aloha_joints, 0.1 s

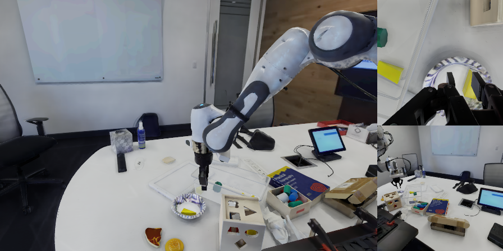R joints 19 45 13 -104 -23 143 -15, 525 324 144, -3 -8 -100, -88 47 -2, 29. Camera -157 618 681, 89 -28 -35, -29 -96 3
[0.330, 0.790, 0.235, -1.822, -0.410, 2.497, -0.255, 0.33]

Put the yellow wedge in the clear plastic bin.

[0.387, 0.897, 0.239, -1.683, -0.399, 2.425, -0.248, 0.33]
